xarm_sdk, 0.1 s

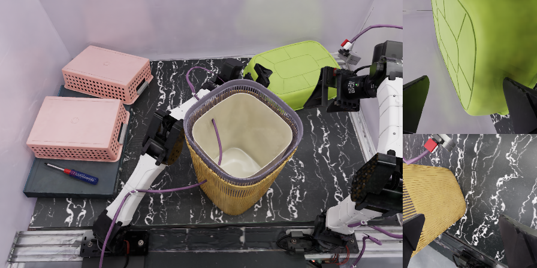R 320 -293 254, 46 52 -72, 21 -85 -48, 92. L 537 -185 99, 22 -90 -37, -19 34 -92, 92. Camera -193 23 952, 52 2 -85, -1 -100 -3
right.set_servo_cartesian([319.5, -293.2, 253.9, -146.2, -29.8, -4.8])
right.set_gripper_position(850)
left.set_servo_cartesian([537.1, -185.0, 99.1, -112.1, -5.6, -163.7])
left.set_gripper_position(849)

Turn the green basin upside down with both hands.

right.set_servo_cartesian([305.0, -291.2, 248.4, -145.3, -24.3, -8.6])
right.set_gripper_position(846)
left.set_servo_cartesian([541.8, -181.0, 81.4, -113.3, -7.9, -162.0])
